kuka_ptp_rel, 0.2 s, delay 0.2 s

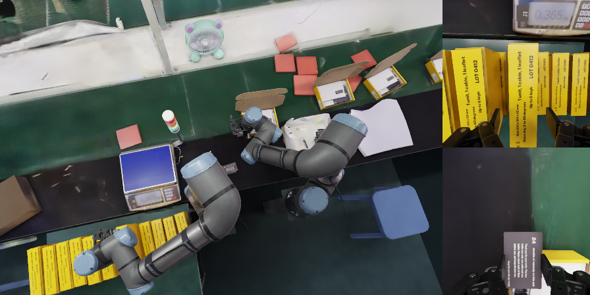R joints -50 -108 -129 -28 88 -50, 451 -26 85, 9 4 -100, 100 0 9, 51. L joints 22 -83 -117 -70 90 109, -29 657 282, 0 0 -100, 4 -100 0, 67. Camera 30 210 1485, 24 -6 -97, -21 -98 1

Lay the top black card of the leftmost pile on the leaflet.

R: PTP_REL {A1 -3.28, A2 0.12, A3 -0.34, A4 0.69, A5 -0.38, A6 -2.80}
R: GRIP(11.7)
L: GRIP(67.6)
